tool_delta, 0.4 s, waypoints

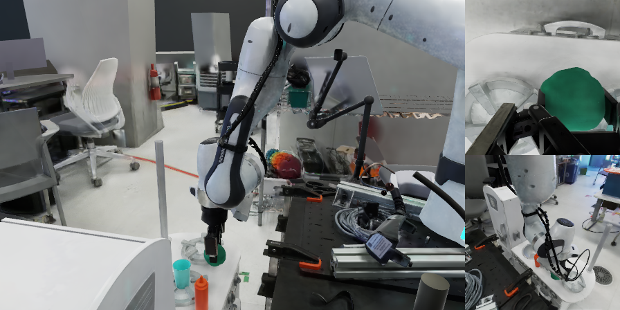R -49 624 839, 0 100 -2, -15 -2 -99, 57. Camera 688, 0 36 93, 100 0 0

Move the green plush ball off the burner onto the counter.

R513509520502499502460
